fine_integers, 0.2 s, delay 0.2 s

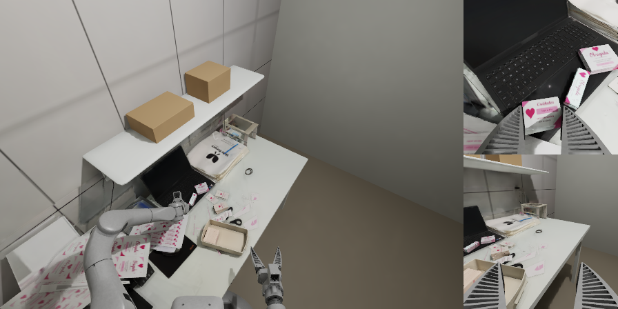R 347 -258 236, 94 0 -33, 0 -100 -1, 119. L 676 214 63, 56 12 -82, 20 -98 0, 61. Camera -63 -61 1311, 70 -3 -72, -1 -100 3
34703,-25819,23572,-25588,96,-18090,11893,67587,21403,6325,-29238,-2993,-9193,6145

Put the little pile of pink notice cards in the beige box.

34703,-25819,23572,-25588,96,-18090,11893,66840,21182,9929,-29231,-3043,-9241,4514
